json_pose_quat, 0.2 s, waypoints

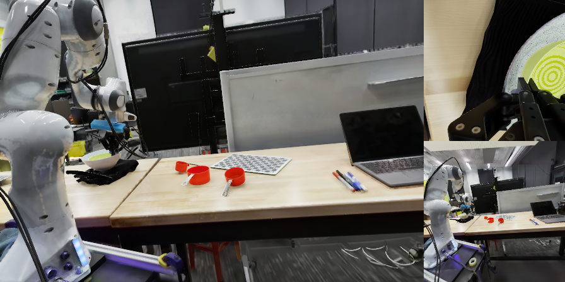R 527 266 88, -7 23 -97, -26 94 24, 4. Camera -373 -599 386, 90 38 -23, 36 -93 -12
{"arm": {"position": [0.527, 0.266, 0.088], "rotation": [0.018, 0.134, -0.984, -0.118], "gripper": 0.004}}

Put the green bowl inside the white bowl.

{"arm": {"position": [0.528, 0.266, 0.088], "rotation": [0.018, 0.133, -0.984, -0.118], "gripper": 0.000}}
